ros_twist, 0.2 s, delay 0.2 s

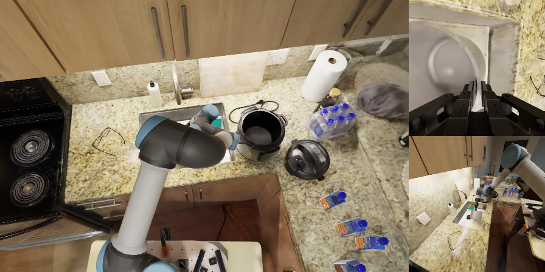R 658 -7 245, -8 57 -82, -12 81 57, 11. Camera 39 -131 1501, 45 0 -89, -1 -100 0

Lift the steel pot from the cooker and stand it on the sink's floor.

twist: {linear: {x: -0.005, y: 0.038, z: -0.028}, angular: {x: -0.20, y: -0.02, z: 0.03}}
gripper: {position: 0.000}
